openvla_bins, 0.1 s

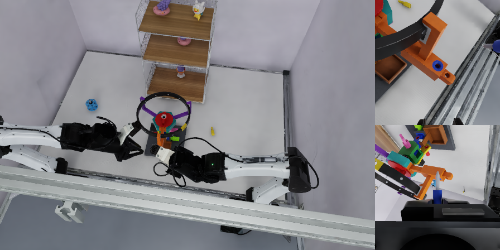R -73 105 1067, -57 -25 78, -47 88 -6, 13. L -180 92 1107, 77 20 61, 44 54 -72, 22. Camera 1202, 1 -54 -84

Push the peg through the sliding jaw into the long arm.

125 124 129 125 121 139 0 128 128 128 128 128 128 58
